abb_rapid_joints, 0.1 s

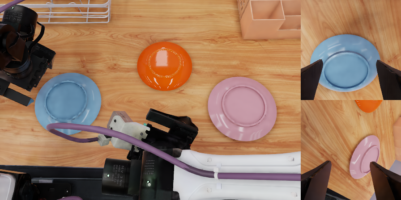R joints 85 102 68 -55 46 20, 137 -33 99, 72 -4 -69, 63 -40 67, 65. L joints -8 83 53 -49 -21 -73, 267 300 80, 22 34 -91, 92 -39 7, 84. Camera -8 14 698, 35 2 -94, 1 -100 -1
T_ROB_R: MoveAbsJ [85.5,101.5,67.9,-54.6,45.8,19.6], vmax, fine, tool0;
T_ROB_R: g_MoveTo 65.0;
T_ROB_L: MoveAbsJ [-7.6,82.8,53.4,-49.2,-21.5,-73.4], vmax, fine, tool0;
T_ROB_L: g_MoveTo 84.4;

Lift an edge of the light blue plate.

T_ROB_R: MoveAbsJ [90.2,109.4,75.8,-59.4,44.6,17.7], vmax, fine, tool0;
T_ROB_R: g_MoveTo 63.6;
T_ROB_L: MoveAbsJ [-5.0,87.8,56.2,-54.4,-18.5,-78.9], vmax, fine, tool0;
